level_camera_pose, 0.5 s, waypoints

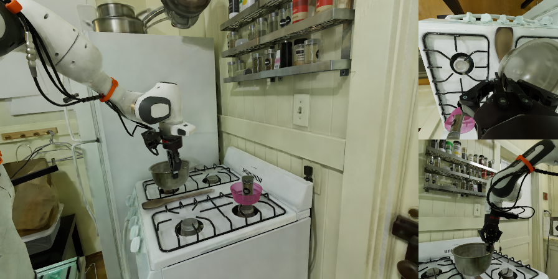R -152 311 790, -4 99 10, -38 -11 92, 11. Camera 468, -1 22 98, 100 6 0
R462578447496599510462489592011

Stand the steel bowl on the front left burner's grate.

R455578468494599515463484591000
